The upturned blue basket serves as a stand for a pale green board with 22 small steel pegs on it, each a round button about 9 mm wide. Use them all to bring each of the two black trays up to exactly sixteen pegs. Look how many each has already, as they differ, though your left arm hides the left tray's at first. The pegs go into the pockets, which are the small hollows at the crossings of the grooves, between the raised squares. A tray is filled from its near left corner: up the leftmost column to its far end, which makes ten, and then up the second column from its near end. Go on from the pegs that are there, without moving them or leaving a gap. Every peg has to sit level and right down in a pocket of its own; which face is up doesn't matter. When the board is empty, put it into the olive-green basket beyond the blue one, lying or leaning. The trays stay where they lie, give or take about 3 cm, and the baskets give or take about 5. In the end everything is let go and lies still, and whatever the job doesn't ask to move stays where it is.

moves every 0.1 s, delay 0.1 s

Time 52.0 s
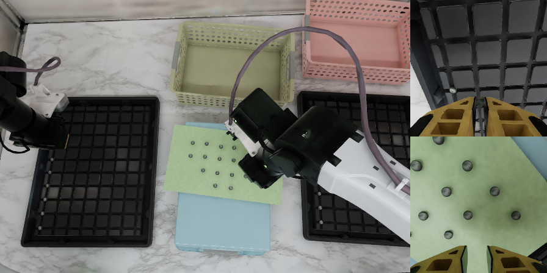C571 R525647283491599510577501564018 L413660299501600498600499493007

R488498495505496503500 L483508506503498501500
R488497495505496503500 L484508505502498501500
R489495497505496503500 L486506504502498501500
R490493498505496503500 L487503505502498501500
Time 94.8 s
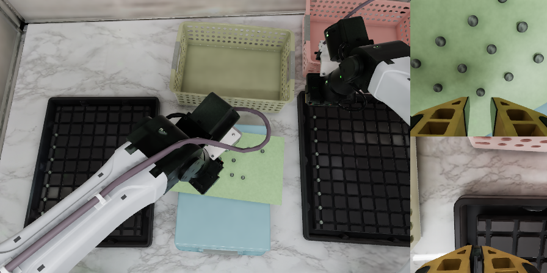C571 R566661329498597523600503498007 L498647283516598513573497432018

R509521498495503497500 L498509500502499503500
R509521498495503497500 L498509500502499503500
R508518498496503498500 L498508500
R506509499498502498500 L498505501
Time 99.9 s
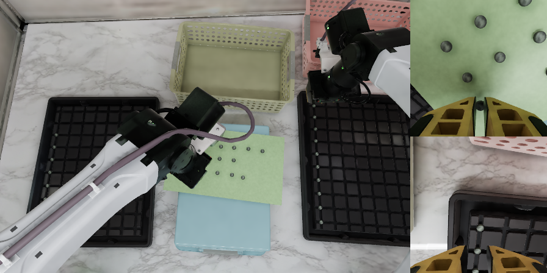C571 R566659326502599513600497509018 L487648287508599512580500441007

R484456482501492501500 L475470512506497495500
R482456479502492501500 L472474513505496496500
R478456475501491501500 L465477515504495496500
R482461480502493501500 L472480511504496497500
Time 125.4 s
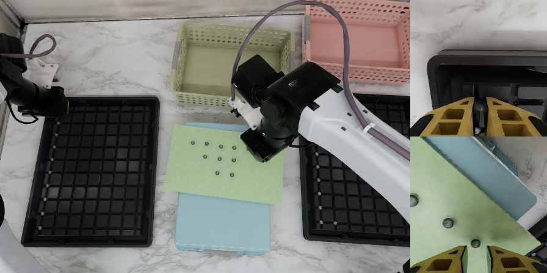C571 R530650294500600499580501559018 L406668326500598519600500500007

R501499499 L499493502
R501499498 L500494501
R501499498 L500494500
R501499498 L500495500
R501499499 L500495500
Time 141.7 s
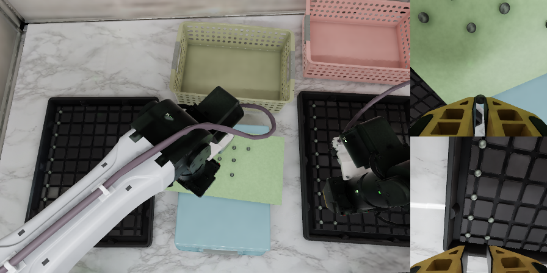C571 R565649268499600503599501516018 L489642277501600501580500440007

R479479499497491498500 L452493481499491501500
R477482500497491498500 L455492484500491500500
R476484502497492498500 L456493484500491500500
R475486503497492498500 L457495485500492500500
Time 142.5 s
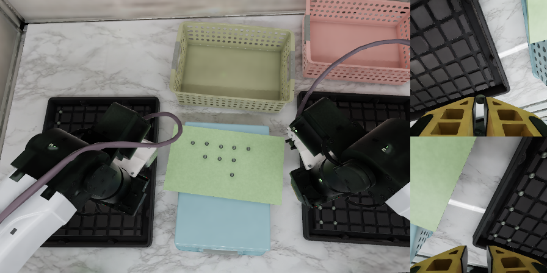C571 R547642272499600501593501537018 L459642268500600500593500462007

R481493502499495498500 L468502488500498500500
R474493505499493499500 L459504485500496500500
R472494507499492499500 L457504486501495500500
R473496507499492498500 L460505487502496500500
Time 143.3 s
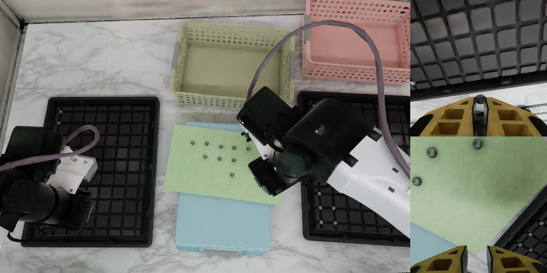C571 R529641278499600501586501551018 L434648259500600498598499483007

R474503507499490498500 L465518491503498500500
R475505506499490498500 L466521493503498500500
R476506505499490498500 L470521495503500501500
R483504503499492498500 L478515499503502501500
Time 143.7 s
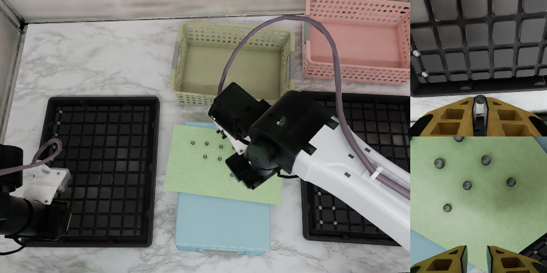C571 R520643281499600500581501559018 L422655255501600497600499493007

R487505501499493498500 L483514501503502501500
R491506499499493498500 L486514502503501501500
R491507499499493498500 L488516499501500501500
R490507499500494499500 L490515499500500501500
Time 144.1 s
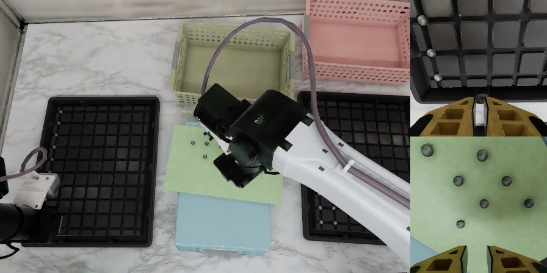C571 R517646281500600499577500564018 L417660254500600500600500496007

R490505501500495499500 L492512500500500501500
R490503502501495500500 L492510500
R492502503501496500500 L495507500
R493503502501497500500 L496507500500501500500
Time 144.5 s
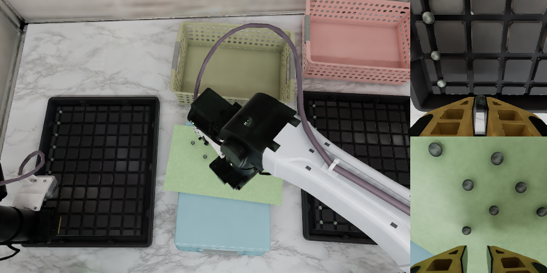C571 R516648280501600498574500567018 L415663254500600500600500499007

R493503502501497501500 L497508499
R492505501501496501500 L497509498499500500500
R492506500501496500500 L497509498
R493506499501497500500 L498506499
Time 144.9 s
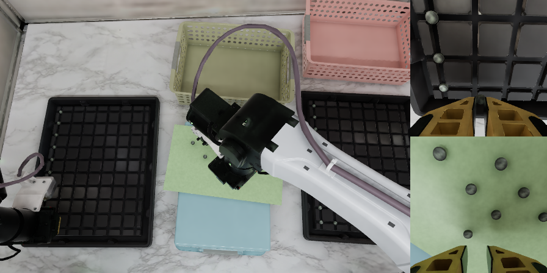C571 R515648281500600499573500569018 L414665254500600500600500501007

R495506499 L498504499
R497505500 L499502499
R499505499 L500502498
R499505499 L500502498
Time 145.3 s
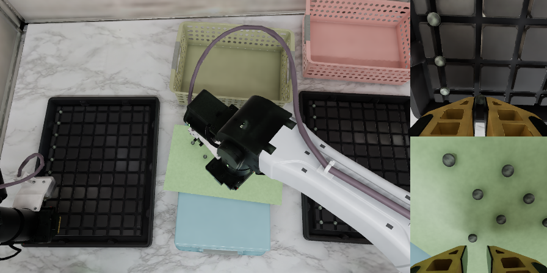C571 R514648281499600500572501570018 L413666254500600501600500502007

R499505499 L500502498
R500504499 L500502498
R501503500 L500501498
hold
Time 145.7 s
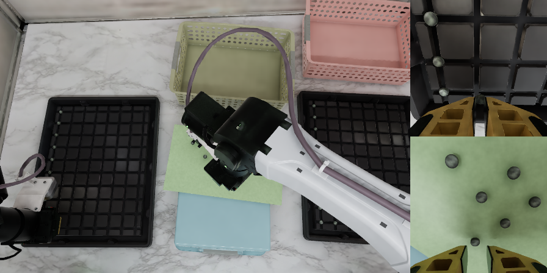C571 R513649281500600499571500570018 L414666254500600500600500500007

hold
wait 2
R500501500 L499501499
R500502500 L499503498
R499503500 L499504498
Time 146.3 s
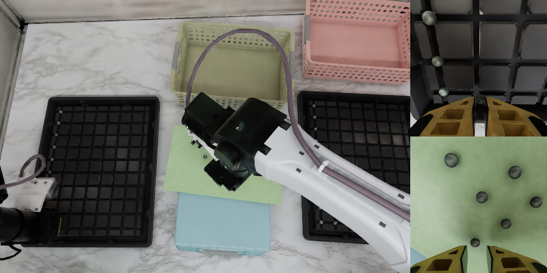C571 R513650280500600499571500570018 L413666253500600500600500499007

R499504499 L498504498
R498504500 L497504500
R498504500 L497503500
R498503500 L498503500
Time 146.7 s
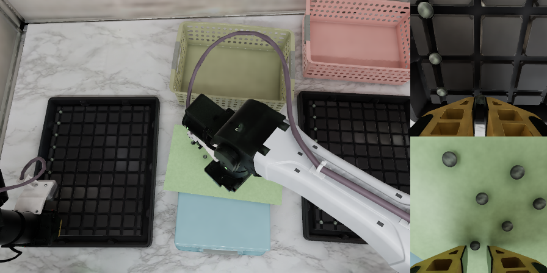C571 R513651280500600499571500570018 L413668252501600499600499500007

R499504500 L498503500
R499503499 L498502500
R499502499 L498501501
L498500501
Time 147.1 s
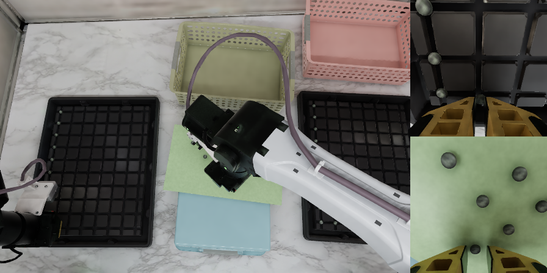C571 R513652280500600499571500570018 L413668252501600500600499500007

hold
hold
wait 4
R500500500500500500495 L500500500500500500514
R500500500500500500495 L500500500500500500511
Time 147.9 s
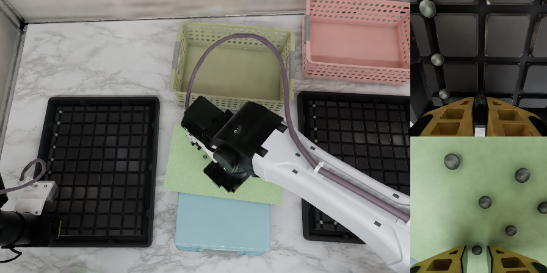C571 R513652280500600499571500571016 L413668252500600500600500499011

R500500500500500500493 L500500500500500500506
R500500500500500500494
R500500500500500500495
R500500500500500500495
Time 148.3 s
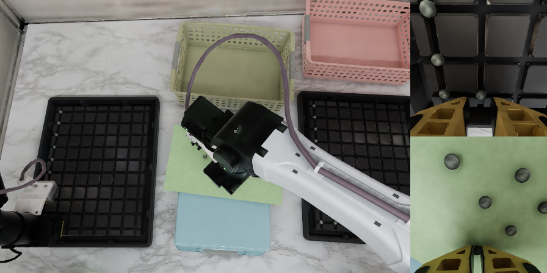C571 R513652280500600499571500571007 L413668252500600500600500499018

R500500500500500500495
R500500500500500500495
R500500500500500500506
hold
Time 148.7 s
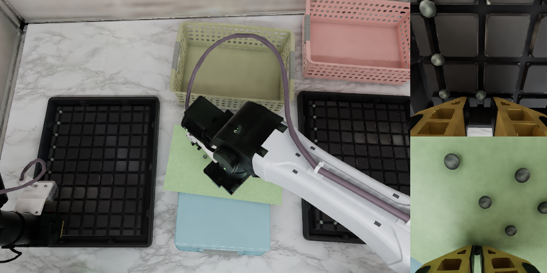C571 R513652280500600499571500571007 L413668252500600500600500499018

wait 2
R500496500 L503488501500502500500
R500491500 L505475502500504500500
R505480500500504500500 L518458508500508500500
R511468499500507500500 L531444514501512500500
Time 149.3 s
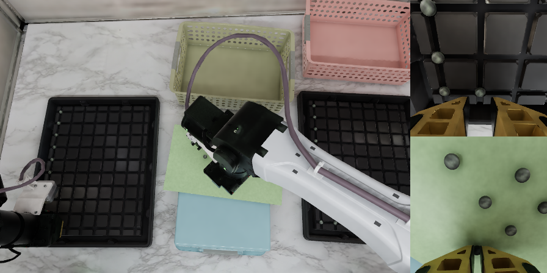C571 R513652280500600499571500570007 L413665253500600500600500496018

R522466497500510500500 L541449513500511500500
R531467495500512500500 L543460506497507498500
R540468494501513501500 L541469500495503498500
R534472494501511501500 L528478497495499498500
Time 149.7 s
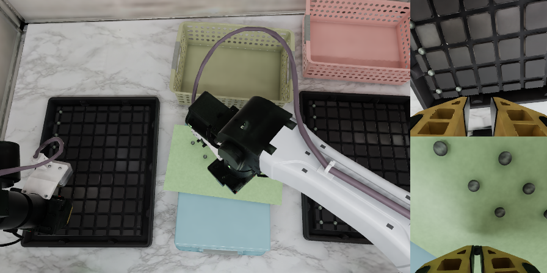C571 R518647280501600498576500565007 L426652261499600504598502479018

R534476493501511501500 L528481501496499499500
R534481492501511501500 L532483503496500499500
R541484491500512500500 L540480508497503499500
R532483495502510501500 L529482506
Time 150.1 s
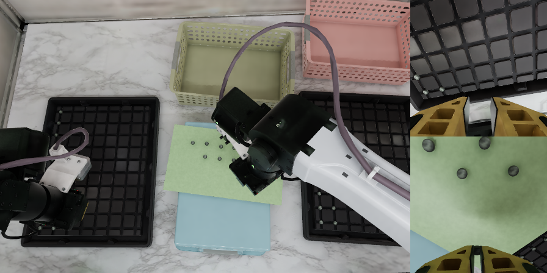C571 R528645278502600497582500557007 L436647264500600502596501472018

R530483496503510502500 L528484506497499499500
R532486494502511502500 L532486506497500500500
R538488493502512502500 L541484510497504500500
R528486498503510503500 L530487507
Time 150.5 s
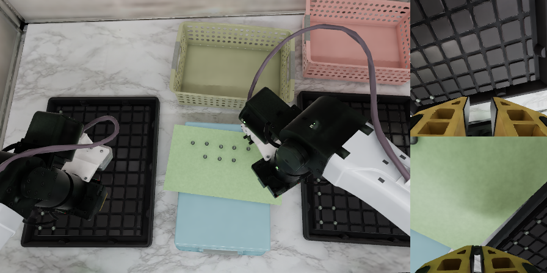C571 R538644276503600495587499549007 L446644268500600502594501466018

R527487498504510503500 L528487507498500500500
R528490497504510503500 L531488507498501500500
R535493495504512502500 L540487511498504500500
R527491498504510502500 L530490507
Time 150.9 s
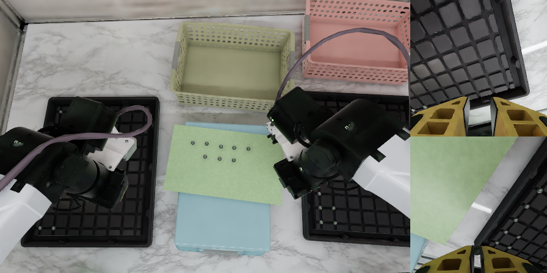C571 R547644274503600495592499540007 L457642273500600502592501460018

R524493499505510503500 L529491507498502500500
R525497499505510503500 L531492507497502500500
R532501496504512502500 L540491512498505500500
R525496499505510502500 L530493507498503500500
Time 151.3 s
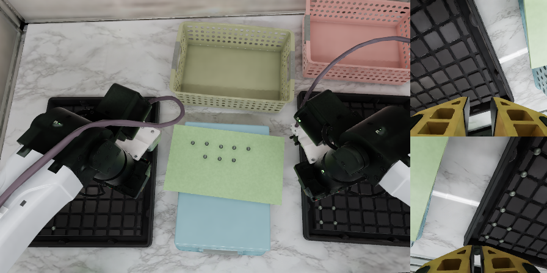C571 R556646273503600495595499531007 L467641278500600502589501455018

R521500500505509503500 L529494506498503500500
R520506500505509503500 L532495507497503500500
R525512498505511502500 L541495512498505500500
R519506501505508502500 L531497507497503501500
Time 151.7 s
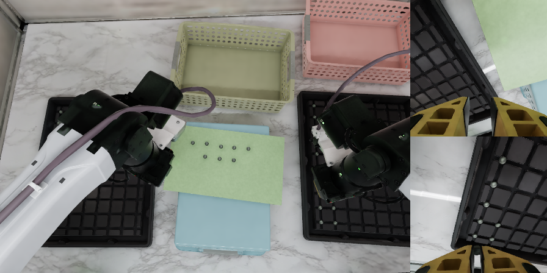C571 R564651271502600494598499521007 L477641284501600503586501449018

R513508504507508502500 L529499505497503501500
R511512506507509502500 L530500506497503501500
R514518504506510502500 L535501509497505501500
R511512505506509502500 L529502505497504501500
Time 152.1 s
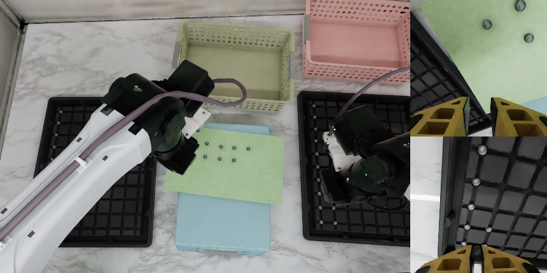C571 R568658270502600493599499513007 L487642289501600503583501444018

R507509508507509502500 L523505500497504501500
R504507509507509502500 L517505497497504501500
R505507508506510502500 L518506497497505501500
R505506507505509501500 L517506498497505501500
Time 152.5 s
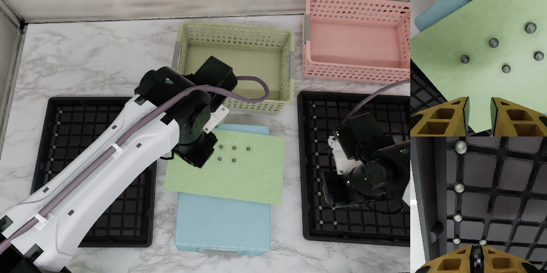C571 R571663270502600495600499507007 L493645291501600502581501441018

R504505507505508501500 L516505498497505501500
R503504506504507501500 L513503497498504500500
R504504505504507501500 L511504496498504500500
R504503505503507501500 L510504494498504500500
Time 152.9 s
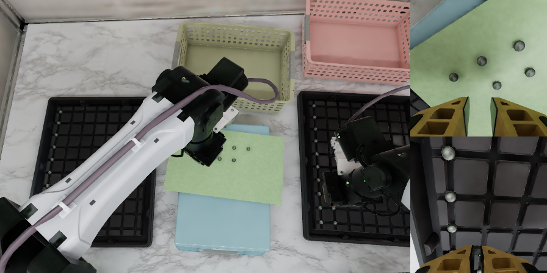C571 R571666271501600497600499501007 L496647292500600502579501439018

R504504505502506501500 L510507494498504500500
R503503505502506501500 L511508495498504500500
R503502504502505501500 L510507496498503500500
R502500502502504501500 L509506496499503500500
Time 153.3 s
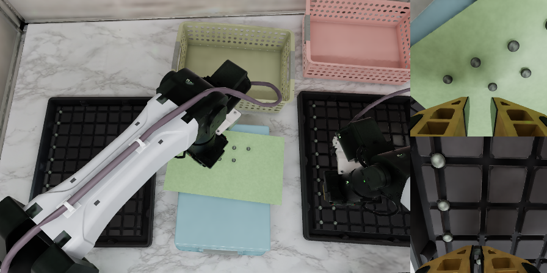C571 R572667271501600498600499498007 L497648291499600501577501437018

R502498503502503500500 L508504497
R502497503502503500500 L508502497
R502497503 L507503497
R501497502 L507503497
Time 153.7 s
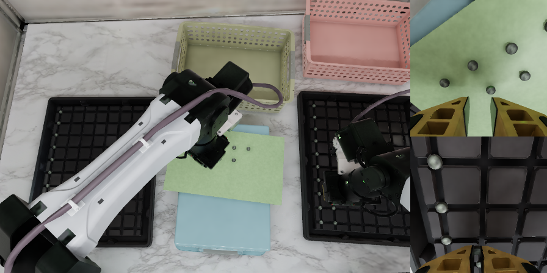C571 R572668271501600498600499497007 L497648291499600501577501436018

R501497502 L506502497
R501497502 L504502498
R501497502 L502501500
R500497501
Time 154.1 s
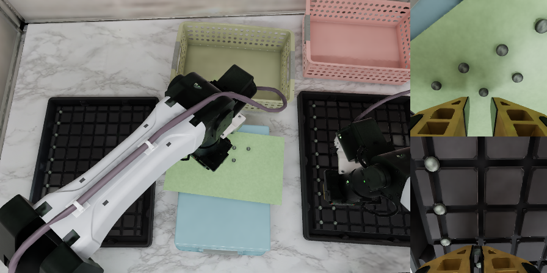C571 R572668271501600498600499495007 L498649290499600500576501435018

R500497501
R500497501
R500498501
hold
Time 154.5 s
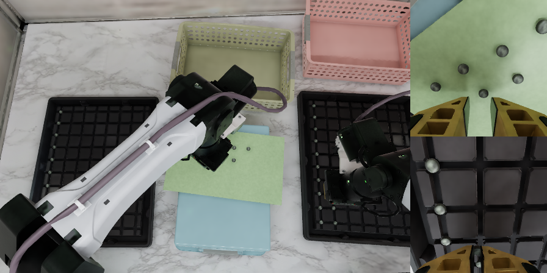C571 R572667272500600499600500495007 L498649290499600500576501435018

hold
hold
hold
hold
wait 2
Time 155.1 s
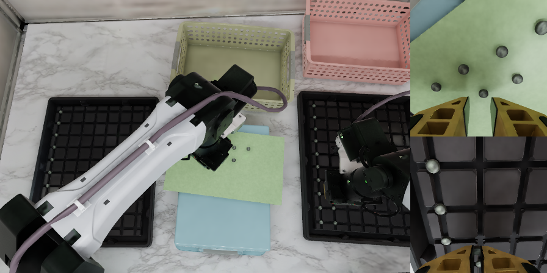C571 R572667272500600499600500495007 L499649290499600500576501435018

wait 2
R500501500 L500502499
R501502500 L500503499
R501503500 L501505498
R501504500 L500507497
R501505499 L500508496
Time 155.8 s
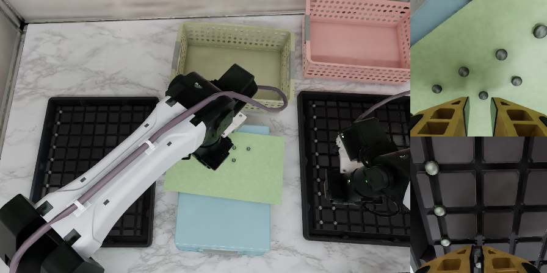C571 R572667272500600500600500494007 L499649291500600502576501435018

R502505499 L499509494
R502505499 L498510494
R502505499 L498510493
R501504499 L498508493
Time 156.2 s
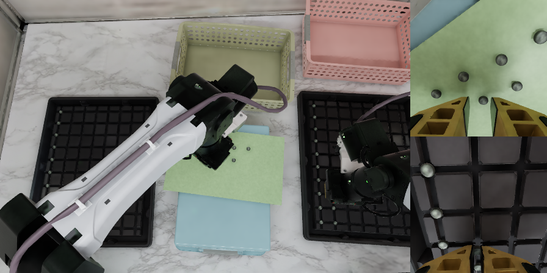C571 R573668272500600500600500493007 L499650291500600502576501435018

R500504498 L498507493
R500503498 L498506493
R500503498 L498506493
R500503499 L498506493
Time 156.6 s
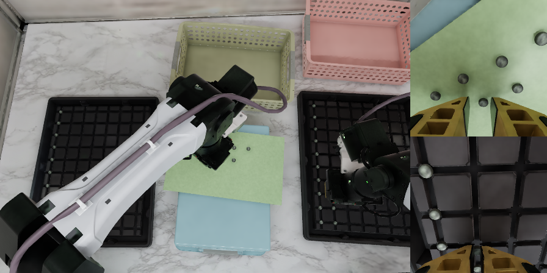C571 R573668272500600500600500494007 L499651291500600502576501435018

R500502499 L498505494
R500502499 L499502497
R500502499 L499501497
R500502499 L499501497
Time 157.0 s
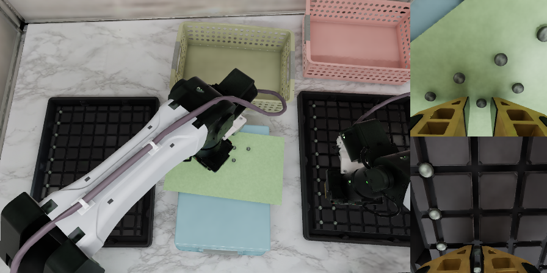C571 R573668272500600500600500495007 L499652290500600501576501435018

R500502499 L499501497
R500502499 L499501498
L499501498
L499501498
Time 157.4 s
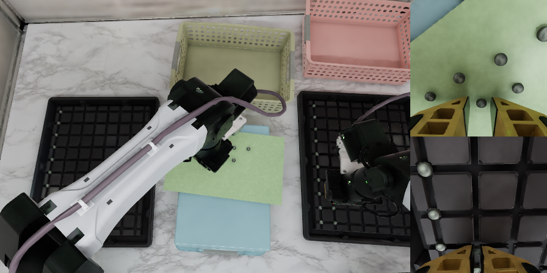C571 R573669272500600500600500495007 L499652290500600501576501435018

L499501498
L499501498
L499501498
L499501498
R500500500500500500514 L499501498499500500495
R500500500500500500511 L499501498499500500495
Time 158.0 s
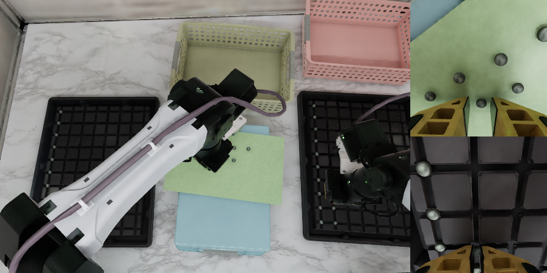C571 R573669272500600500600500495011 L499652290500600501576501435016

R500500500500500500506 L498501498499499500493
L497501499498499501494
L497501500499499501495
L496501500499499501495
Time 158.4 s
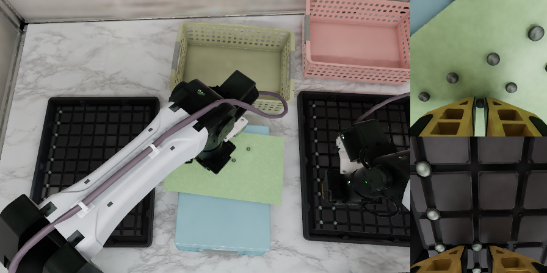C571 R573669272500600500600500495018 L500652290501600501576500435007

L496501500499499501495
L496501500499499501495
L497501500499499501506
L497501499
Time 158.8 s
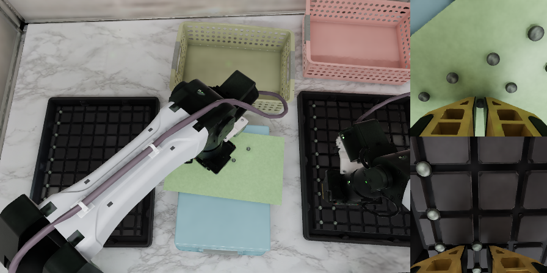C571 R573669272500600500600500495018 L500652290501600501576500435007

L498501499
L498501499
L498501499
L498501499
L498501499
L498501499
L498501499
L498501499
L498501499
L498501499
L498501499
R500491500500497500500 L498496499
R499482500500495500500 L498492499
R496466502500491500500 L489479496499498501500
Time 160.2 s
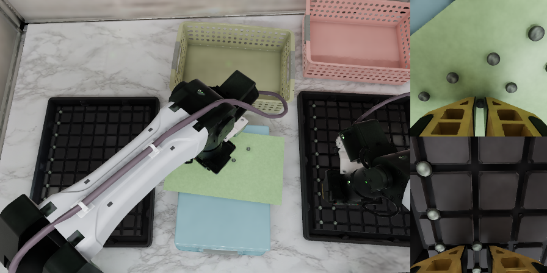C571 R573669272500600499600500496018 L500651289500600500576500435007

R494451504500488501500 L482466495500495500500
R490448506501488501500 L474464495502493498500
R488453502500488500500 L469462496506491495500
R488460497498489499500 L465462494508491493500
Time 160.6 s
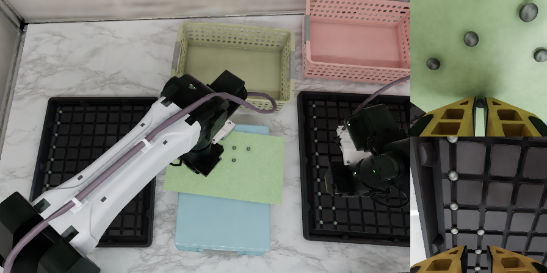C571 R570657276500600501600500506018 L490650285494599492580500440007

R492470494498492499500 L476465495509494493500
R489473497498492499500 L478472497509494493500
R486475499498492499500 L476479497509494494500
R481472504499491500500 L468482495509493495500
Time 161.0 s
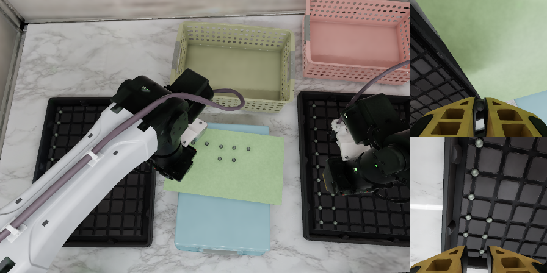C571 R566650276500600500599500515018 L478646280494599490585500447007

R485478504499493500500 L478480503511494493500
R484482503498493499500 L479480505513495492500
R481484504497492499500 L478483505513495493500
R476482507498491499500 L471485502512494494500
